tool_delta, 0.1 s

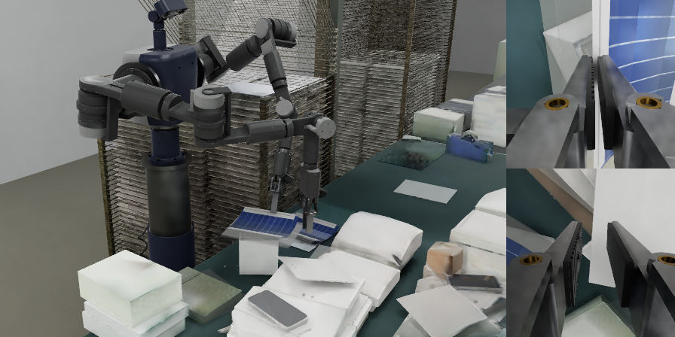R 167 745 1525, 0 100 1, 24 1 -97, 18. L 74 777 1726, -16 89 -43, -32 -46 -83, 3. Camera 951, 0 34 94, 100 0 0

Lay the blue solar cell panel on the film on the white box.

R500500500500500500501 L500500503500500499497
